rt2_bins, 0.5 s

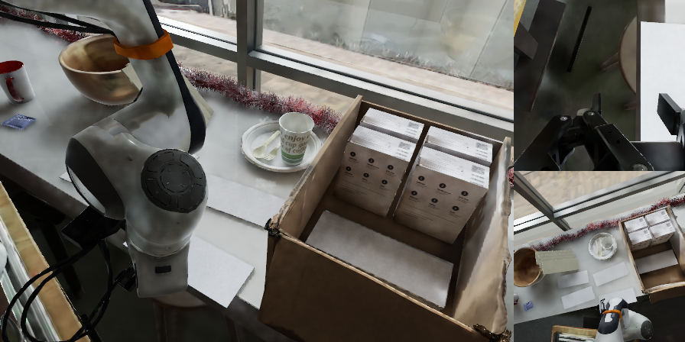R 240 -157 43, -4 42 -90, 95 29 9, 58. Camera 134 -542 603, 52 53 -68, 73 -69 2

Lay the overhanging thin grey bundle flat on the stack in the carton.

0 132 133 125 147 75 116 87
